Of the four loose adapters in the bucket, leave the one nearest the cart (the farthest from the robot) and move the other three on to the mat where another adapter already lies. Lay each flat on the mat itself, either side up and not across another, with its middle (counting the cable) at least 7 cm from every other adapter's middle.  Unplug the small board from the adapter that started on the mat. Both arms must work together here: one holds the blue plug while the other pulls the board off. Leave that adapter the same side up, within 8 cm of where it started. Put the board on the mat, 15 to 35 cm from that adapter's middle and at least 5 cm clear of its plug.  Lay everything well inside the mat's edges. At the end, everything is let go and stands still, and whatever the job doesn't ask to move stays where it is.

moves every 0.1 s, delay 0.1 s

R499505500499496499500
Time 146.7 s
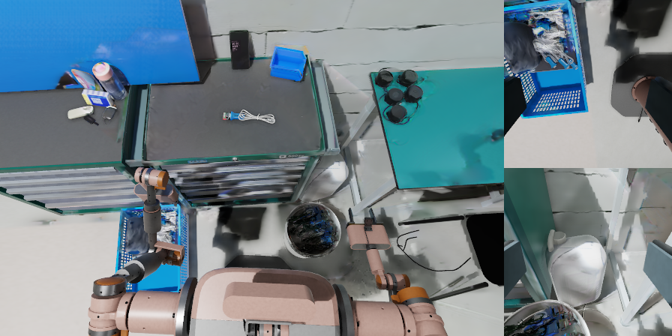C568 R615794321501536593600499499078e629769170 L412797326500600494600499496078e414782275

R501510499497492498500 L500501498
R502516499496487496500 L501501497
R500518500495485495500 L501501498
R501520499495484494500e570474528 L500501498
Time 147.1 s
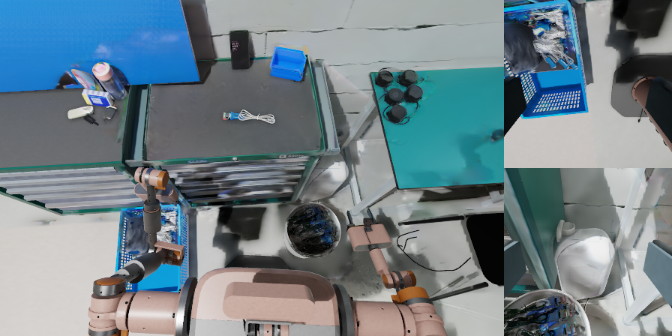C568 R614801320488542590599495516078e648764175 L412797326500600494600499496078e414782275

R500520499495484494500 L500501498
R501521499495483494500
R501520500495483495500
R501520500495483495500
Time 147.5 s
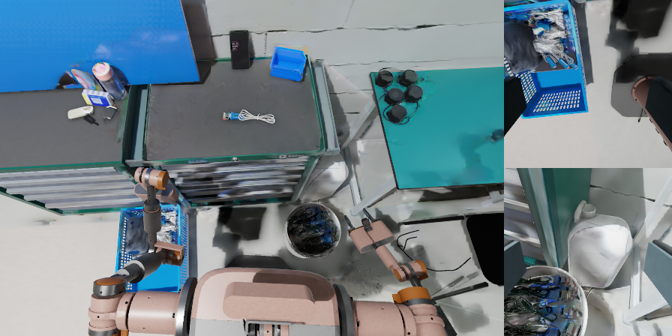C568 R613810320470550581591491540078e674751190 L412797326500600494600499496078e414782275

R500520500495483494500
R501520500495484494500e537463557
R500520499495484495500
R501520500494484495500
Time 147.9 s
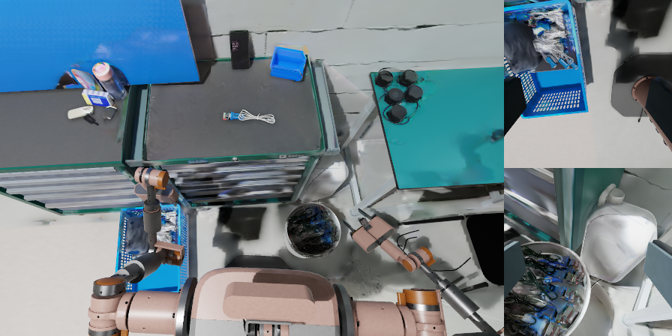C568 R612818319455558568578487562078e691737210 L412797326500600494600499496078e414782275

R503522500493484495500
R502522501492484497500
R498523501492482498500e491522508
R494522500492482498500e488526509
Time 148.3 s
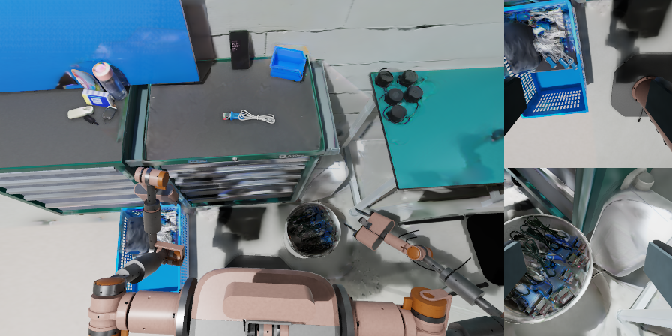C568 R614828319447567551559486580078e694735222 L412797326500600494600499496078e414782275

R496518502494485497500
R496519500495484496500
R496518501495484496500
R496518501495483496500e483527518
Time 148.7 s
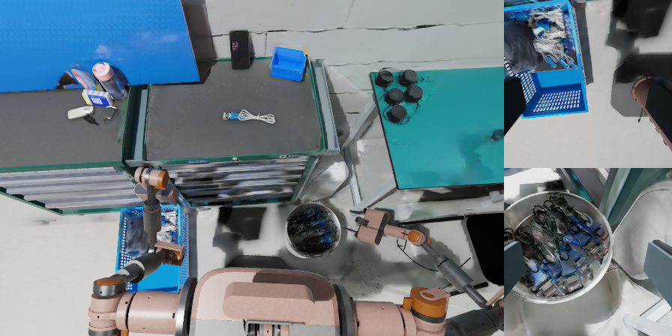C568 R614836318441574532538491592078e689744228 L412797326500600494600499496078e414782275

R496517501495484496500e480529516
R496510501497491498500
R496508501498493499500
R497510499497492498500
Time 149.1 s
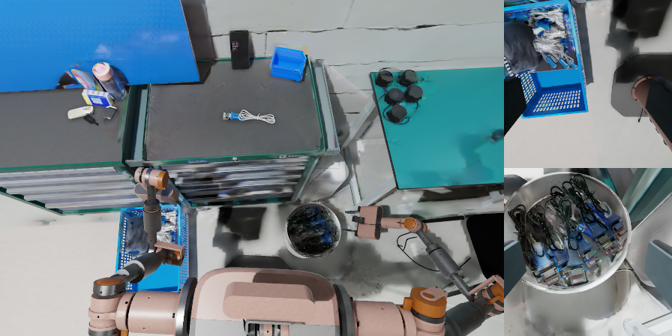C568 R613842318440578517522495598078e684752234 L412797326500600494600499496078e414782275

R498509500497493498500e487516510
R496506500498493498500e486516507
R496503502499496499500
R496503500499496500500
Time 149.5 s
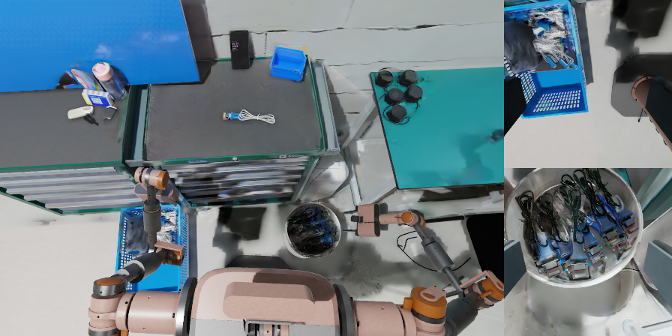C568 R613846318441580509512498599078e681756239 L412797326500600494600499496078e414782275

R497504500498495499500
R497505500498495499500
R497505500498495499500
R498503500e493508502
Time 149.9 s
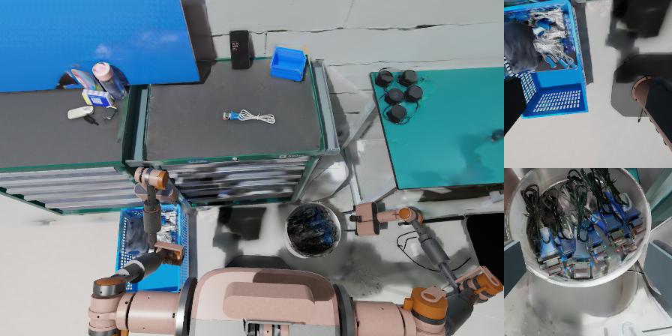C568 R613848317442581503505500600078e679758241 L412797326500600494600499496078e414782275

R497500500e495506498
R497498499
R498498499
R498499500
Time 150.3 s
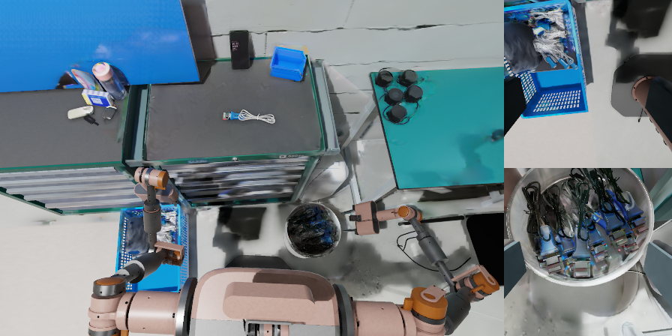C568 R613848318442581502504500600078e677759242 L412797326500600494600499496078e414782275

R497499500
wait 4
R495507492500496503464
R490514484500492505464
R487519478499491506483
R485521474498489507500
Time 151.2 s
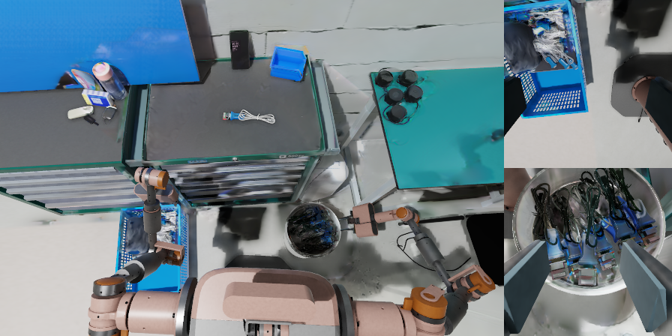C568 R609852313437578497494499600044e674762243 L412797326500600494600499496078e414782275

R487518479498491506500
R487520482498493505500e481518501
R487521484499493505500e479518501
R488520485499494504500
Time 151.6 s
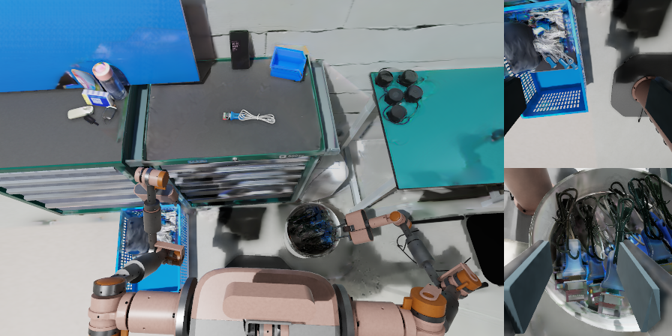C568 R604861304432573487480499598042e669768244 L412797326500600494600499496078e414782275

R490516489499496503500
R494509494499498502500
R496508496
R496510498
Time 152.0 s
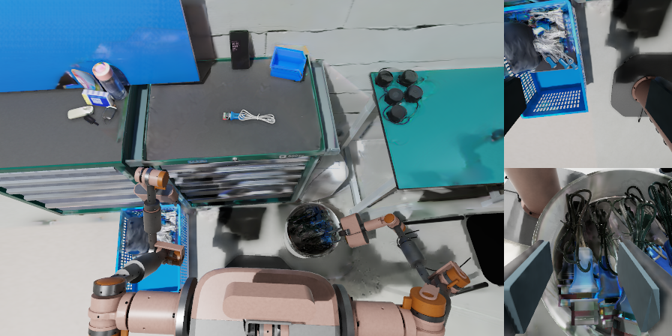C568 R601866302431570484477500597042e664771245 L412797326500600494600499496078e414782275

R496510498
R497508499500499501500
R497507499e491506500
R497506499
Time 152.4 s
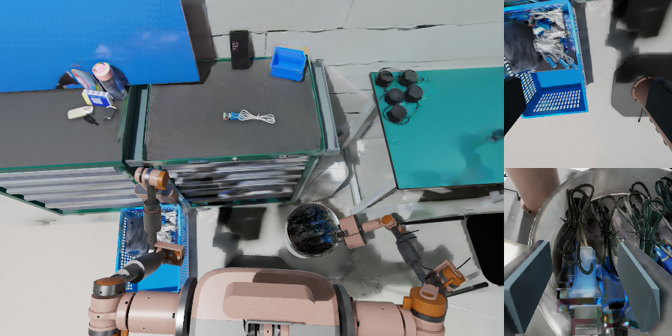C568 R600869301431570483476500597042e661773245 L412797326500600494600499496078e414782275

R497505500
R498506499
R498504499
R499502499
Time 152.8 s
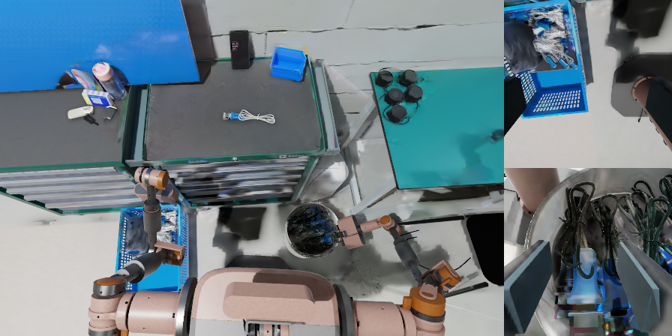C568 R598871300430570483476500597042e659775246 L412797326500600494600499496078e414782275

hold
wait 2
R497510499
R494517499500499500500
R492517498
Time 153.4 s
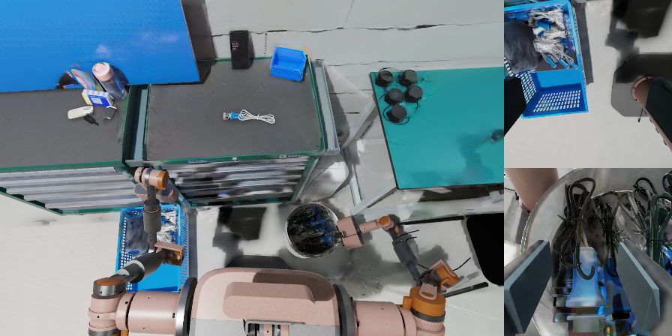C568 R597875300430570483475500597042e657776246 L412797326500600494600499496078e414782275

R495510498
R497508499
R498509500500499499500
R498509500
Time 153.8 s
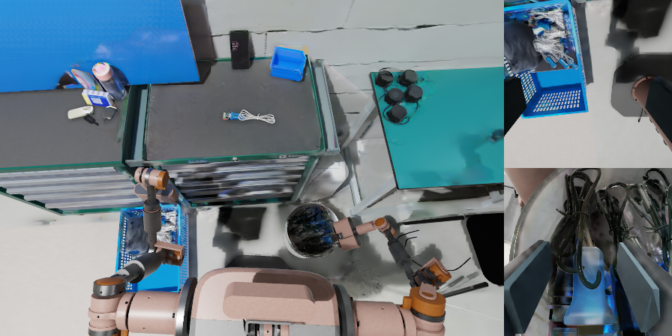C568 R596879299431570482475500597042e654778248 L412797326500600494600499496078e414782275

R497507500
R498507499
R498507500
R498507500
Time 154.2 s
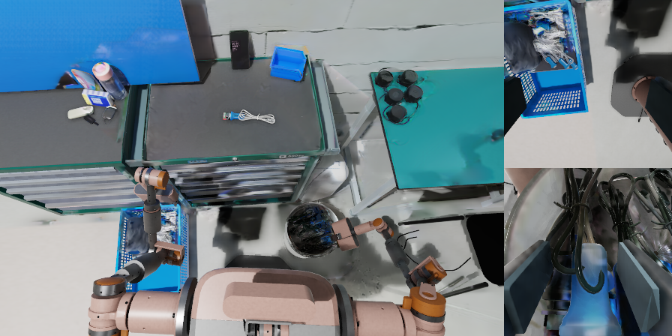C568 R595882299431570481474500597042e651779249 L412797326500600494600499496078e414782275

R498506500
R499503500
Re495503499
Re496502499
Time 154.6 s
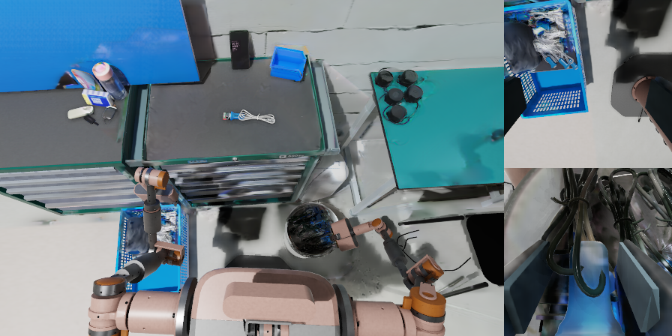C568 R595883299431570481474500597042e649779250 L412797326500600494600499496078e414782275

hold
hold
hold
R500500501500500500460
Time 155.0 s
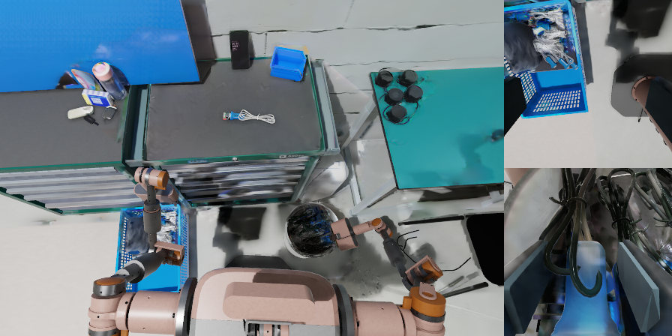C568 R594884299431570481474500597042e649780250 L412797326500600494600499496078e414782275

R500500500500500500460
R500500500500500500473
R500500500500500500473
R500500500500500500473
R500486500
R500471500
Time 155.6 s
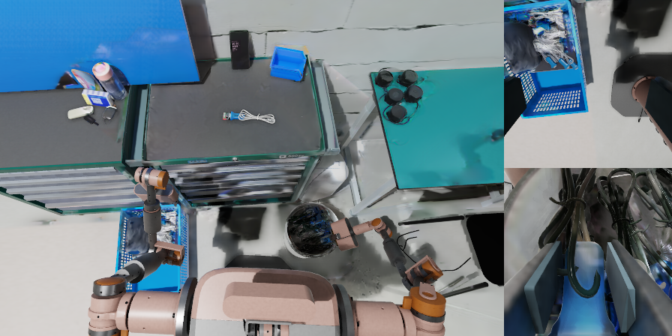C568 R594882299432570482474500597027e651779248 L412797326500600494600499496078e414782275

R498455501500501501490
R495446502500502501490
R490443505501503500490
R486445506501504500490
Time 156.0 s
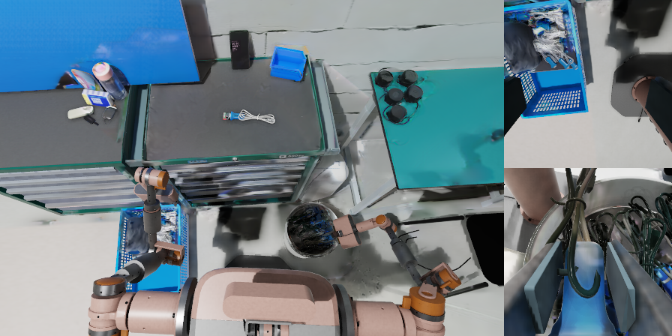C568 R591862301430570484479502598027e661774243 L412797326500600494600499496078e414782275

R485446508501505501490e515491487
R485445509501505501490e512492490
R486446511501505501490
R485444513502505501490
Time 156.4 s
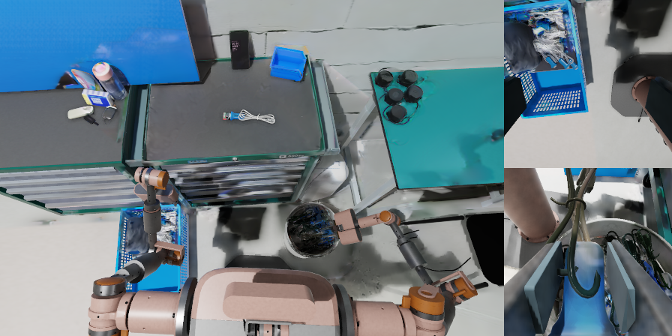C568 R585840305429569490488501599027e667770239 L412797326500600494600499496078e414782275

R486446515501504501490
R486446517501504501490
R486447518501505501490
R486446519501505502490e498498513
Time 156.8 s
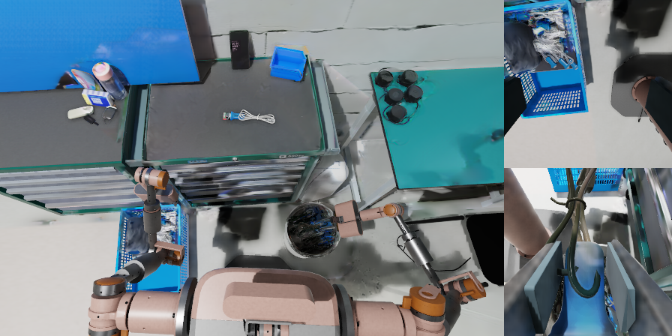C568 R579817312427568496496501600027e670766242 L412797326500600494600499496078e414782275

R486446519501504502490e495499516
R486446520502504502490
R486446520502505502490
R486447519501505501490
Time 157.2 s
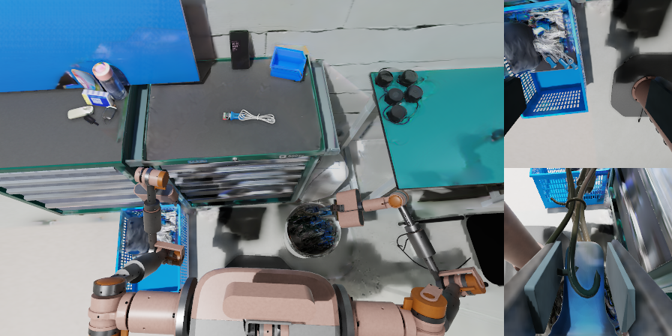C568 R574796320425567503504501600027e669765250 L412797326500600494600499496078e414782275

R486447519501504501490
R486446519501504502490
R486445520501504502490
R486446519501504502490
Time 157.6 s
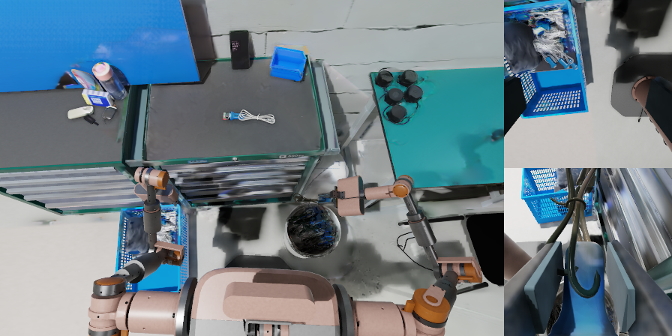C568 R568774329424565508512501599027e666761262 L412797326500600494600499496078e414782275

R486446519502505501490e483491535
R486446520502505501490e480489537
R484447523502507502490
R483449526501509502490
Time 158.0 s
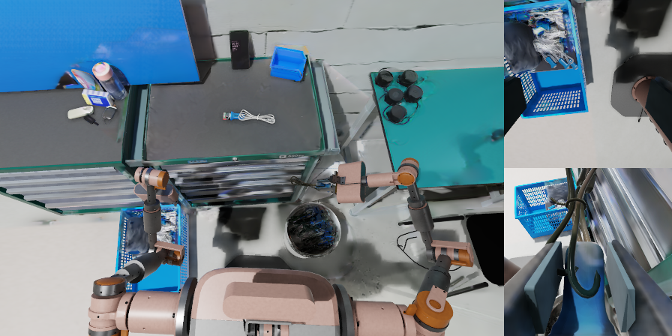C568 R563752337424563516521501598027e660757277 L412797326500600494600499496078e414782275

R483455533501512501490
R482460539501515501490e470486536
R484472537502515500490e468493528
R485481532501514500490
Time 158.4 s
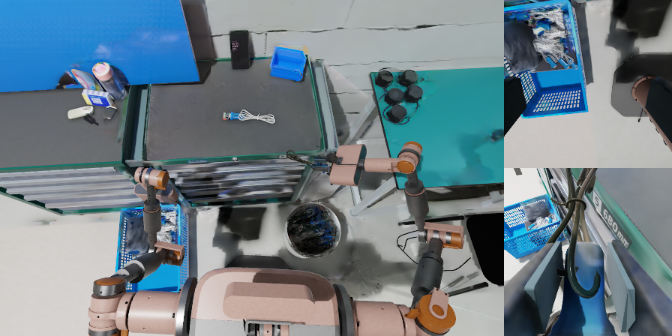C568 R556737352428562532541501591027e652751290 L412797326500600494600499496078e414782275

R489488524500511500490
R490492526501512500490
R489494532501515500490e469502513
R491496523500511500490e468506510
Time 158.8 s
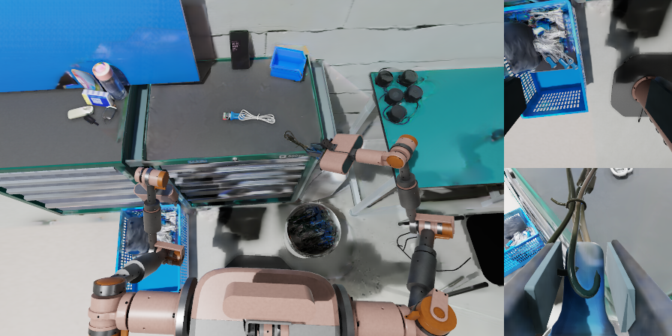C568 R553733365437562546559499581027e644748297 L412797326500600494600499496078e414782275

R490497522499511500490
R489499530500515500490
R492499522501511500490e473503506
R492500522500510500490e468505506
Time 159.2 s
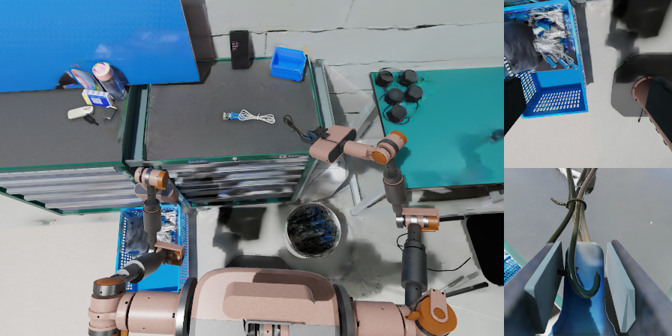C568 R550732376446562557572499569027e633749301 L412797326500600494600499496078e414782275

R490500529499515500490
R491500521500511500490
R490499522501510499490e470500505
R490500530500515500490e460499506
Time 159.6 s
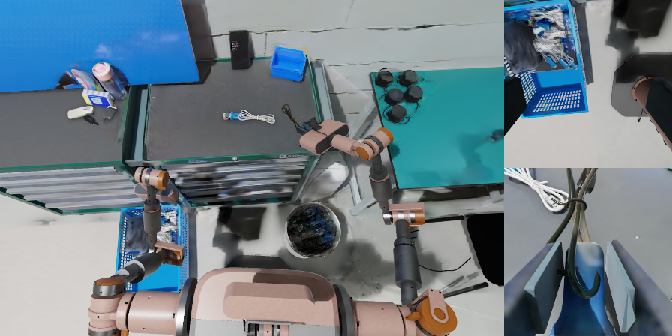C568 R548733387458562566584499555027e622749304 L412797326500600494600499496078e414782275

R490500521499511501490
R491500521500511500490
R491500529500515500490e463492505
R492500522500511499490e466496502
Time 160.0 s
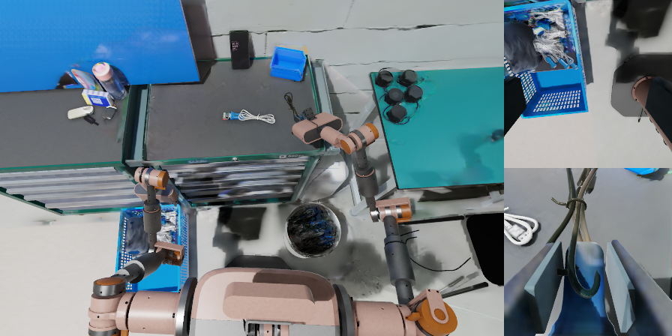C568 R545733398472562573593500537027e610747307 L412797326500600494600499496078e414782275

R490501521499511500490
R490501529499515500490
R491500522500511499490
R493508518498508499490e475492500
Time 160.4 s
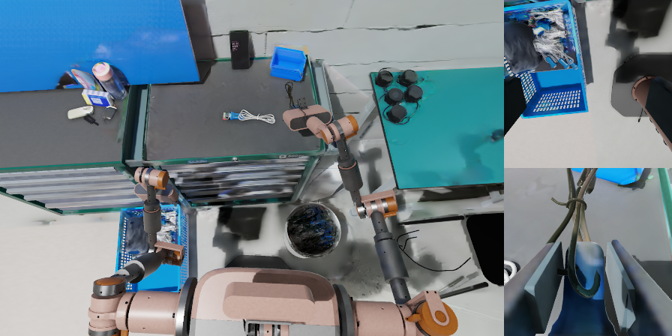C568 R541733408484562577598500520027e598742309 L412797326500600494600499496078e414782275

R493515519496509500490e473492499
R495516518496508500490
R495512514497506499490
R497512508498504499490
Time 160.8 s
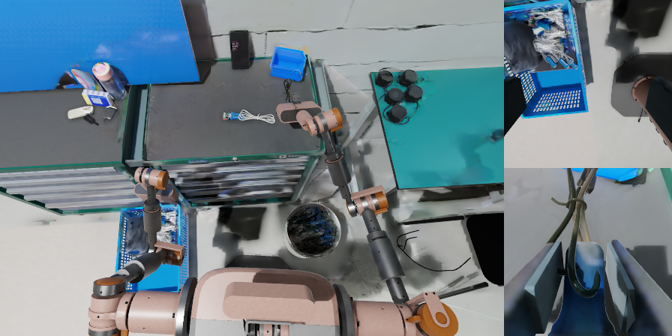C568 R540739415493566575600500508027e590739310 L412797326500600494600499496078e414782275

R499512503498501499490
R499511502497500500490
R500509502
R500507501498500500490
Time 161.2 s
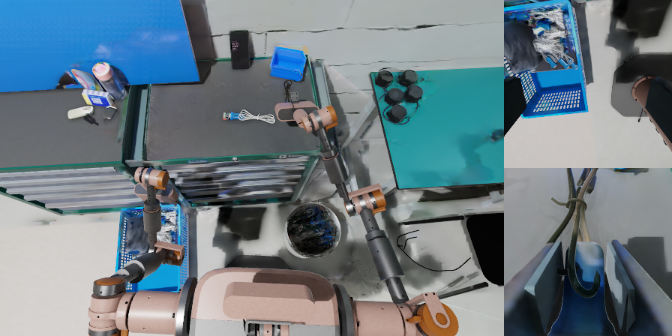C568 R540743417495568573600500507027e588738310 L412797326500600494600499496078e414782275

R500507500
R500507501498501500490e494501498
R500507501e493500498
R499505500
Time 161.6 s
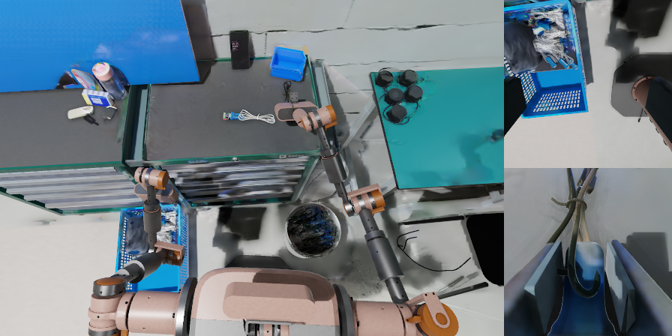C568 R540745417495569572600500506027e587738310 L412797326500600494600499496078e414782275

R499503500
R500501500
hold
hold
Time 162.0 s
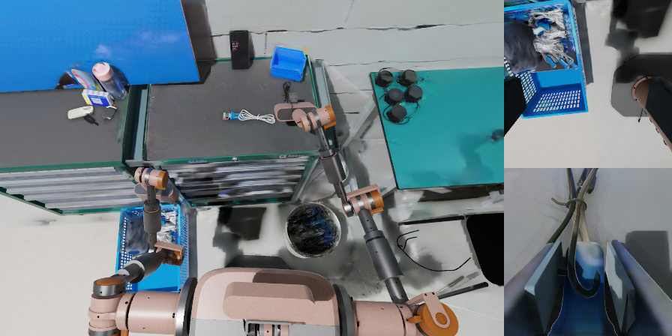C568 R540745418495569572600500506027e587738309 L412797326500600494600499496078e414782275

R500500499499500499515
R500500499499500500515
R500501500500500500509
hold
hold
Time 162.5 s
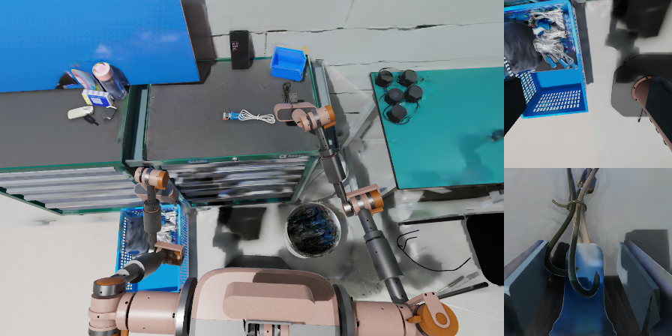C568 R540746417495570572600500506042e587738309 L412797326500600494600499496078e414782275

hold
R501487494501500500500
R501475488503500500500
R503468476504497500500
R506467465503495500500
R508480463501494501500
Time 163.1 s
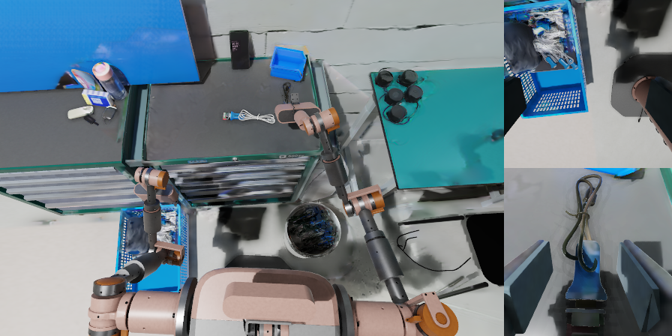C568 R540734408493567574599499510042e589740309 L412797326500600494600499496078e414782275

R508495465500493500500
R509501465499492500500
R505500479499495500500
R505500479499495500500
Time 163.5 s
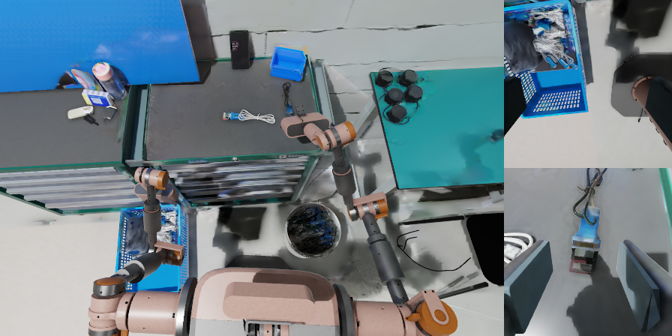C568 R543732395486567572598500520042e594746307 L412797326500600494600499496078e414782275

R507501470499493500500
R509501465499492500500
R506500479500496500500
R506501479500496500500e503510493
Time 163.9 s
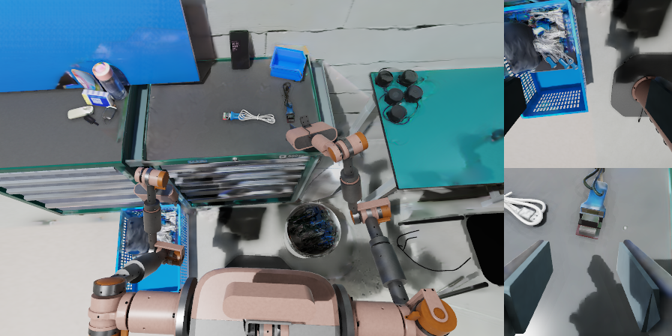C568 R545732383479568570596499529042e597750304 L412797326500600494600499496078e414782275

R507502470499493499500
R508502466499492500500
R506501480500495500500
R507505481500495500500
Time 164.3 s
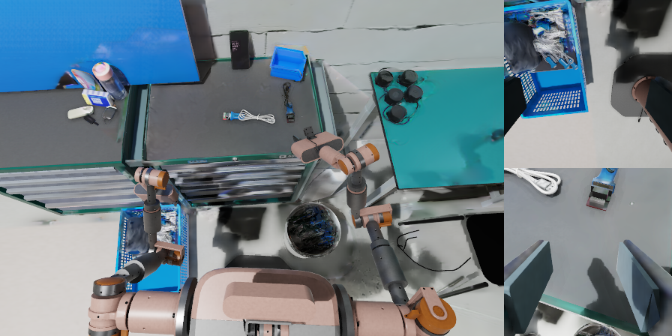C568 R547733372473569567593499538042e600755301 L412797326500600494600499496078e414782275

R509509472499492500500
R511511467499491500500
R508507480499495500500
R508511483499495500500
